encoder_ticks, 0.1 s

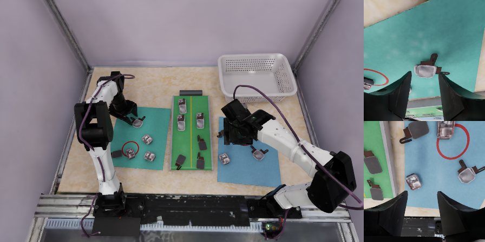R joints 36 79 62 -53 14 34, 237 -158 120, 38 1 -92, 0 -100 -1, 54. L joints 4 123 97 -63 -1 -63, 399 298 36, 1 1 -100, 91 -41 1, 46. Camera -157 25 954, 51 3 -86, 1 -100 -3
2463,2948,2756,1442,2205,2432,54,2089,3443,3146,1334,2042,1335,46

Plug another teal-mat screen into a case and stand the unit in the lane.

2463,2948,2756,1442,2205,2432,54,2085,3450,3133,1362,2051,1359,45
